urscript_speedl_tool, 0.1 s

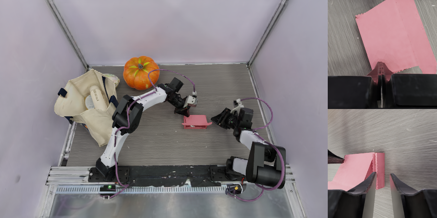R 271 905 453, -40 54 74, 79 61 -2, 23. L 121 904 482, 76 57 -31, -32 -8 -94, 0. Camera 962, -2 87 50, 100 2 0

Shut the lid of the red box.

speedl(in_tool([0.000, 0.000, 0.000, 0.00, 0.00, 0.00]), a=5) # right
rq_move(185) # right
speedl(in_tool([-0.015, 0.015, 0.018, 0.00, 0.00, 0.00]), a=5) # left
rq_move(255) # left
